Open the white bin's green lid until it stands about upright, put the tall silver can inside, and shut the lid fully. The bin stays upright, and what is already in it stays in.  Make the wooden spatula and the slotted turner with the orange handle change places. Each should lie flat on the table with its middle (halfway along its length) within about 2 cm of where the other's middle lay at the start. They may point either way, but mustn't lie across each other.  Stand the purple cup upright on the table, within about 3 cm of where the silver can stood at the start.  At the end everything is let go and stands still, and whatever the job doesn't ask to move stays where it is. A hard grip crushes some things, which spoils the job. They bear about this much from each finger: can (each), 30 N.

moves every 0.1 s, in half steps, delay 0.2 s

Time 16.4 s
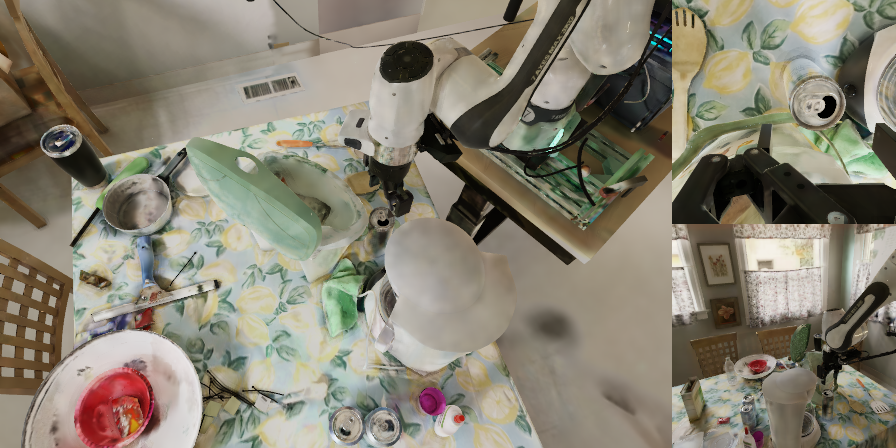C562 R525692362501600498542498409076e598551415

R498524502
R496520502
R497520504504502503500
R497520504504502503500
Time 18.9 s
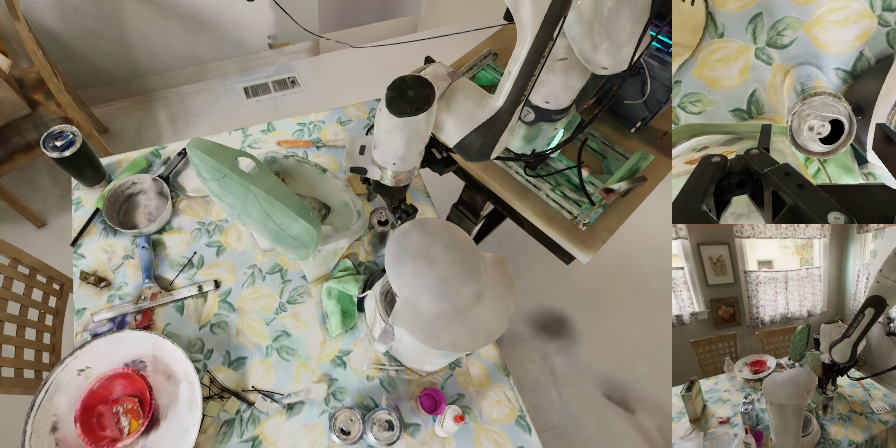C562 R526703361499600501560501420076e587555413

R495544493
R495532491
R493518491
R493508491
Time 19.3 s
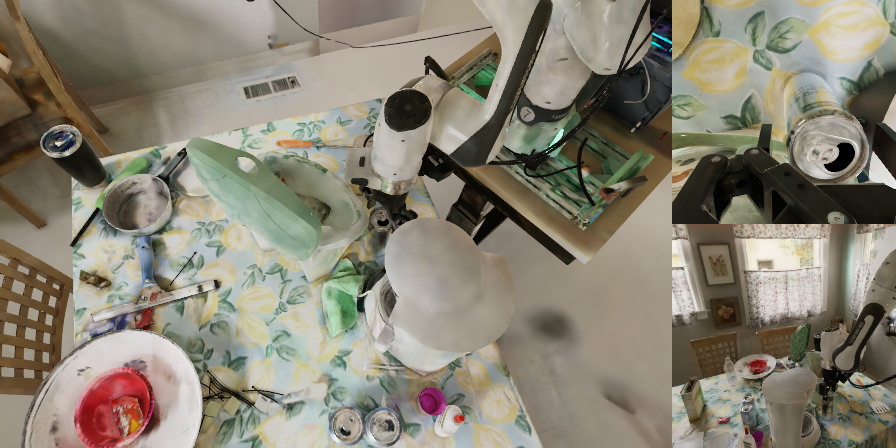C562 R527711362500600501564501423076e581558413

R493502493
R493500493
R493500495498500500478
R493502495500500500478
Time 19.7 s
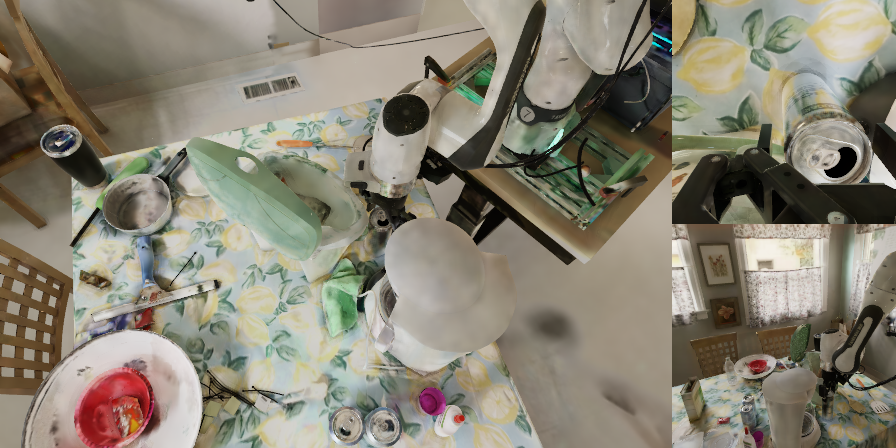C562 R527713361500600501564500423076e579559412

R496502497500500500481
R498502498500500500491
hold
R502504502
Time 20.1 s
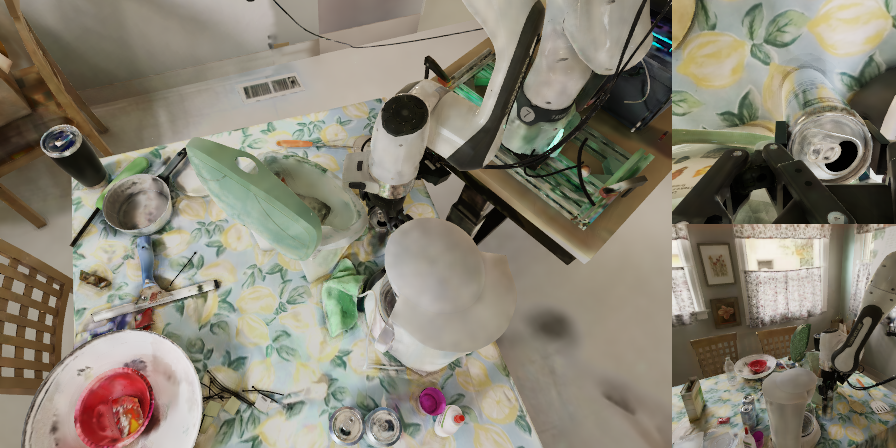C562 R526712361500600500564500423056e579559412

R502504502
R502502502
R502502502
R502502502
R502502502
R508472503
R515440506
R515392506
R515348510
R512316517
R515352520504496503500
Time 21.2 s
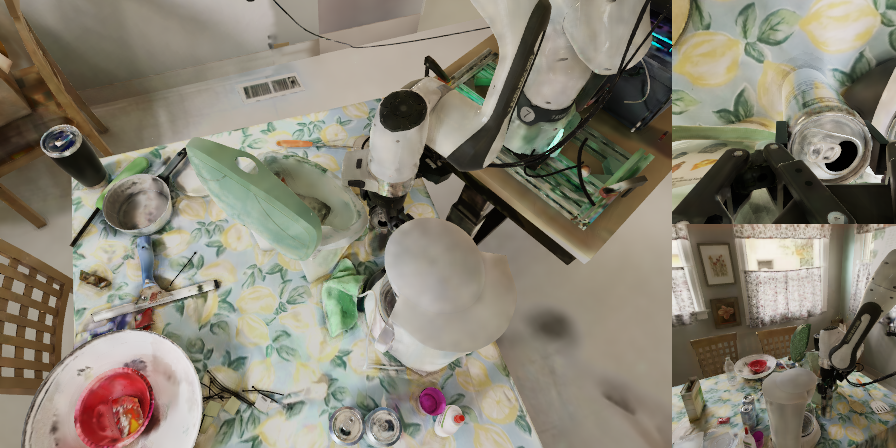C562 R526707359501600499562498422055e583557413

R517352520504496503500
R520352520
R520340516
R517326510
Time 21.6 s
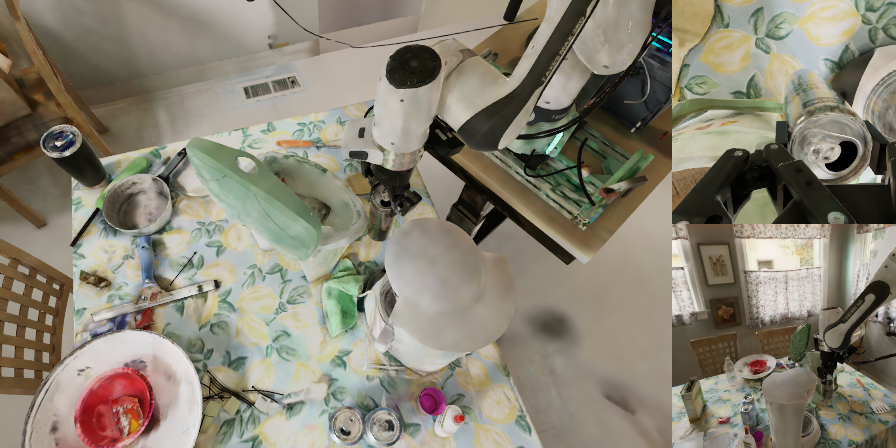C562 R525687360500600500562500422055e602550414

R515318506
R493326509496492498500
R471336512494490497500
R447384512489484493500
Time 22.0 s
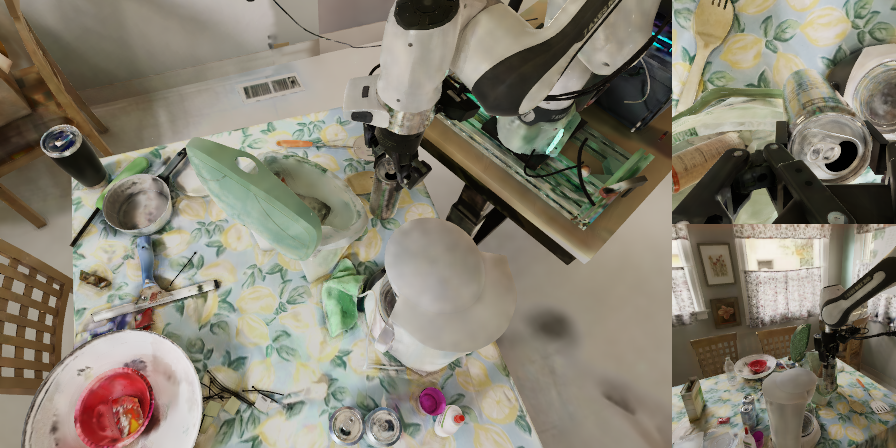C562 R525664361499600502562502421055e617549417

R431430512485480490500
R421468510482474486500
R442490501484478486500
R437504495486478486500
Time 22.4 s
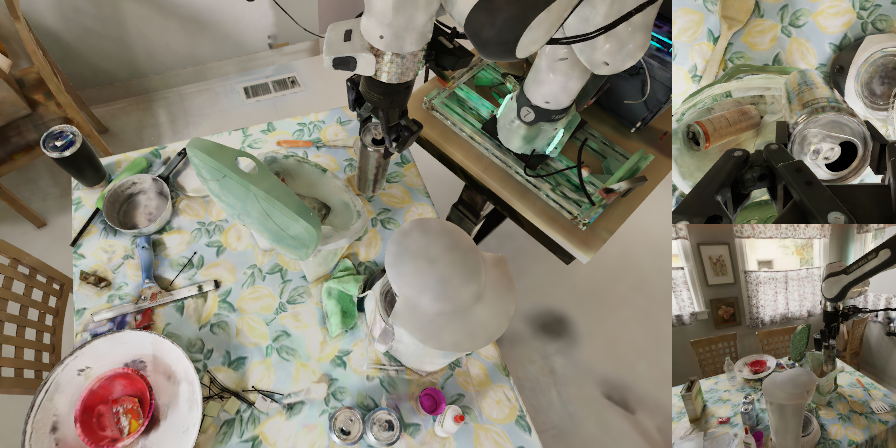C562 R516647365498600499566501425055e620549418

R435508492484478486500
R429508492484478488500
R439502495487480490500
R445500494487482490500
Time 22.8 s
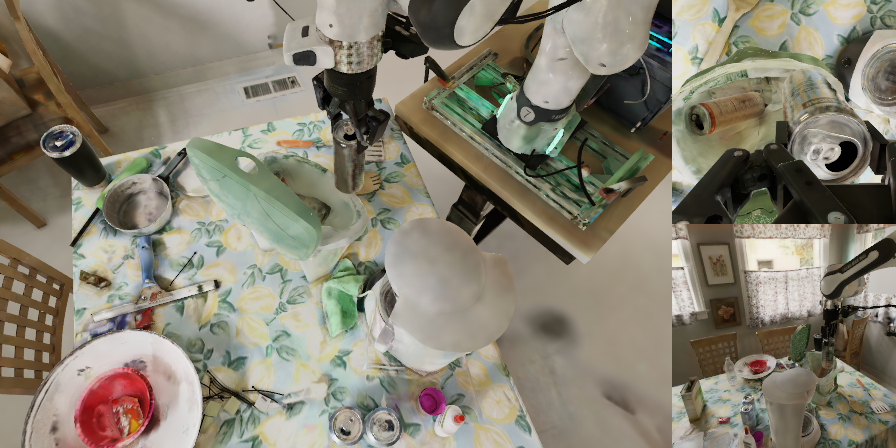C562 R506649367502600495571495430055e610549418

R453498492489482491500
R459494491489484491500
R467492492489486493500
R473488493491486493500
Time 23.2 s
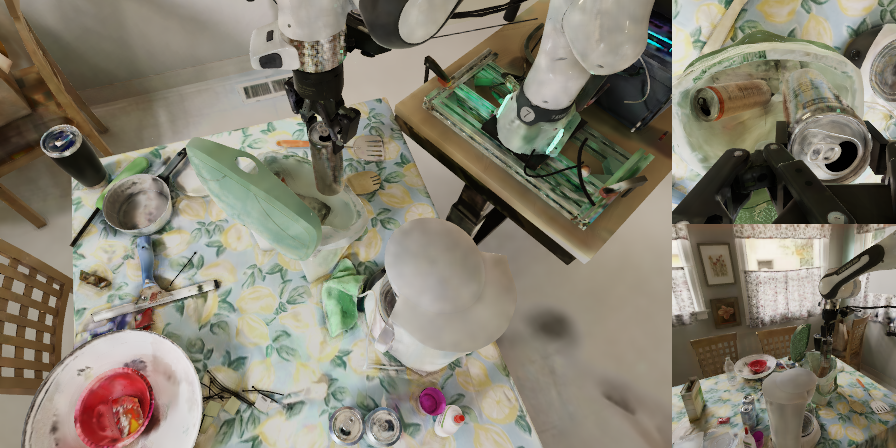C562 R495652368506599491575489435055e597551418

R479486492491488495500
R485484492491488495500
R487484491493488495500
R489486493493488495500
